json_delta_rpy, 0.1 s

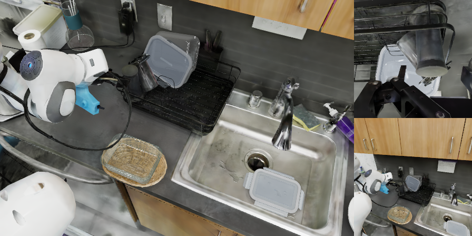R 565 152 331, 68 -15 -72, 21 98 0, 78. Camera 28 -276 1016, 54 22 -82, 37 -93 0

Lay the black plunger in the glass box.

{"arm": {"position": {"x": 7.4, "y": -1.5, "z": -7.5}}}
